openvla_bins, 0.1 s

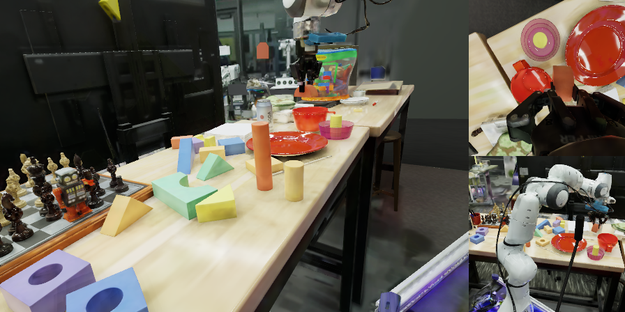R 256 -242 959, 8 95 31, -84 23 -49, 35. Camera 275, -8 -94 -32

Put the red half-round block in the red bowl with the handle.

134 133 140 128 128 128 1
